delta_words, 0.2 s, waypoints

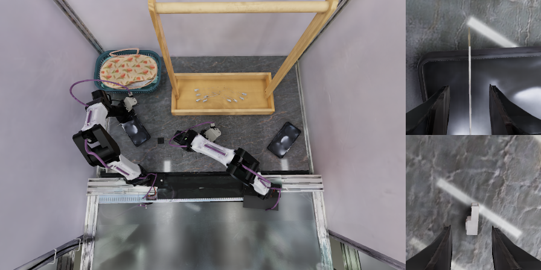R 5 971 164, 39 87 30, 61 0 -79, 30. L -401 971 319, 41 87 26, 57 -2 -82, 30. Camera 1004, 0 98 21, 100 0 0

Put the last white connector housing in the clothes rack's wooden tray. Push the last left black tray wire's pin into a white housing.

R down 14 tipaway 0 close 1 L down 10 tipaway 0 close 1
